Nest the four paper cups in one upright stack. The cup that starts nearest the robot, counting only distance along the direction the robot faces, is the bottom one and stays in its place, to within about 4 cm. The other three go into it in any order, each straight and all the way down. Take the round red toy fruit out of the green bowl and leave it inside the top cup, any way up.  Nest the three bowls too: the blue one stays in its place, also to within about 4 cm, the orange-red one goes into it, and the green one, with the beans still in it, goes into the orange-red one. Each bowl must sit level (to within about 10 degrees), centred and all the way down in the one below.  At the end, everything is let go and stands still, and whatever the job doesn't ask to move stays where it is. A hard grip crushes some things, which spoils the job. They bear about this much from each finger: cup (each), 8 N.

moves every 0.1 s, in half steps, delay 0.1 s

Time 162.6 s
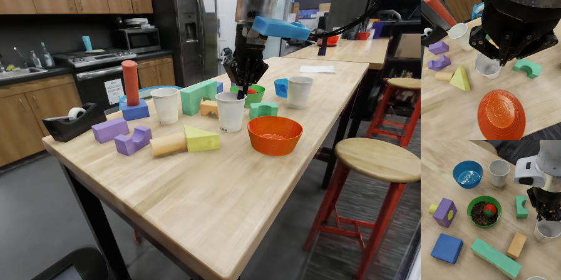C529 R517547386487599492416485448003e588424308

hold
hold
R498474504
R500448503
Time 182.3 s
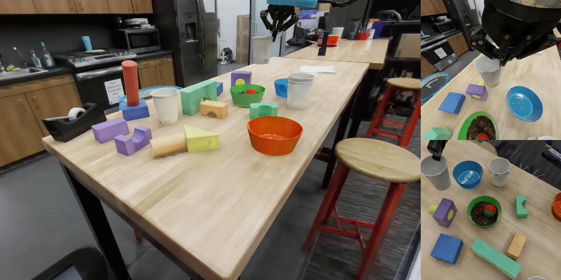C529 R556518463495591540402488515003e584431326

R528484408504502504498
R531484400504502504498
R521488416505500506498
R520488412504500507498
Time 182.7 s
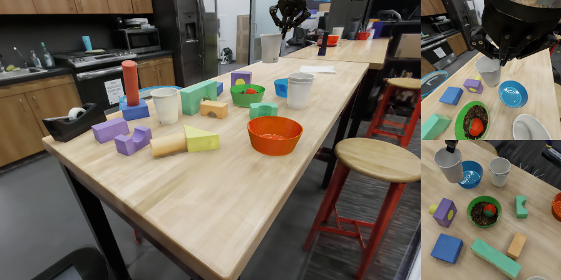C529 R561516453496591540402489515003e592426317

R522490408504500507498
R528492400505500506498
R520492418505500506498
R523494415505500506498
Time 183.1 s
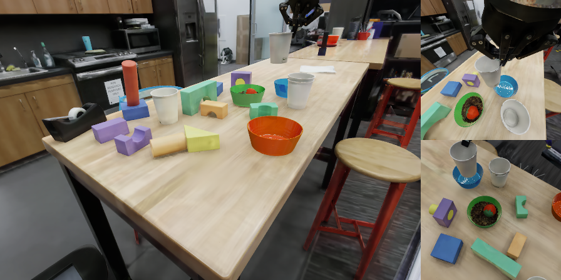C529 R566515442495591540402489515003e600423307

R526494412505500506498
R527496411505502506498
R523496420505502506498
R518496427505500506498
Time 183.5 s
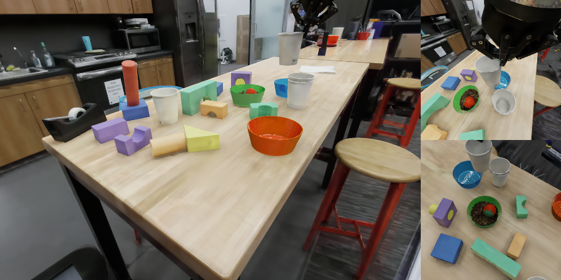C529 R570515431495591540402488515003e608422298

R513496437505500506498
R512496444505500503498
R508496452505502503498
R506498459
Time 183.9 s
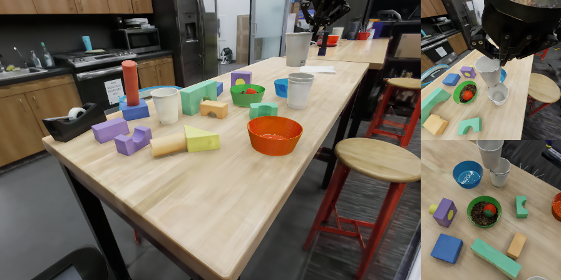C529 R573514424494591540402487515003e613422291

R506498465
R507498469
R506498471
R504498472
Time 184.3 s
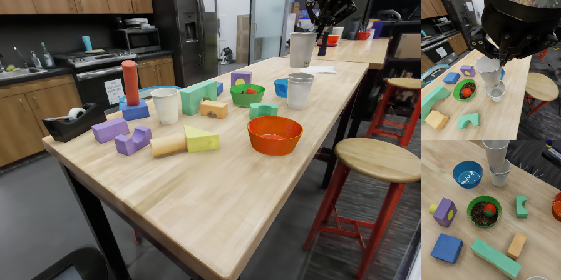C529 R575514420494591541402487515003e615423287

R504498475
R503498479
R502498485
R499498487
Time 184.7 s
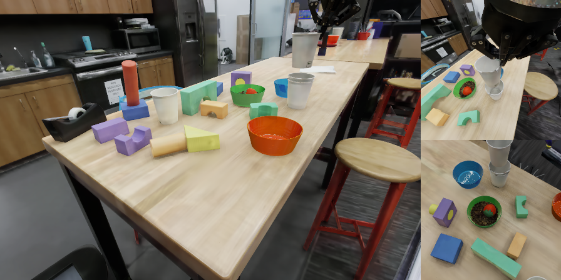C529 R575514417493591541402486515003e617423284

R499498490
R498498491
R499498493
R499498493
